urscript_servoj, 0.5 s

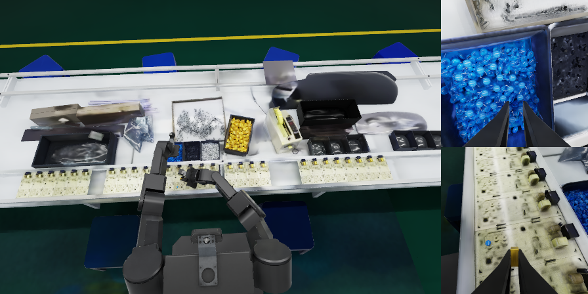R joints -33 -1 41 -66 -21 41 41, 441 150 95, 16 76 -63, 98 -21 1, 8. L joints 50 -9 -19 33 30 -8 -73, 613 197 57, 14 -20 -97, -17 -97 18, 16. Camera 37 -40 1329, 43 -2 -90, -6 -100 0
servoj([-0.5705, -0.0250, 0.7239, -1.1463, -0.3676, 0.7116, 0.7203]) # right
rq_move(235) # right
servoj([0.8807, -0.1632, -0.3393, 0.5808, 0.5273, -0.1421, -1.2752]) # left
rq_move(215) # left

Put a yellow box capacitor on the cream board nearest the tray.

servoj([-0.5753, -0.0518, 0.7478, -1.0897, -0.3441, 0.7058, 0.6777]) # right
rq_move(190) # right
servoj([0.8972, -0.1594, -0.3410, 0.5785, 0.5278, -0.1370, -1.2735]) # left
rq_move(217) # left
